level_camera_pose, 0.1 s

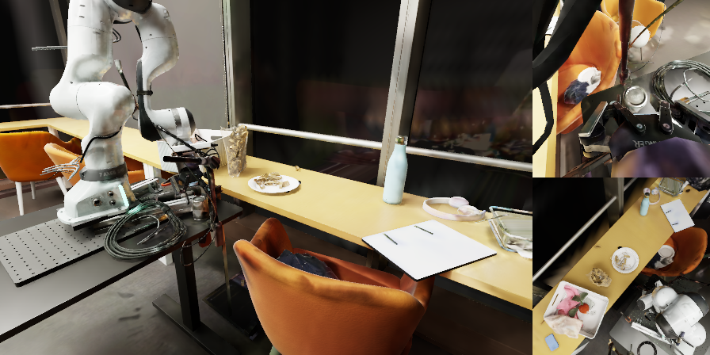R -236 398 881, 36 69 -62, -87 1 -50, 68. Camera 466, 0 34 94, 100 1 0
R441599470536569438413501450068

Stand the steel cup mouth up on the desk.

R442601469536569437413500451068
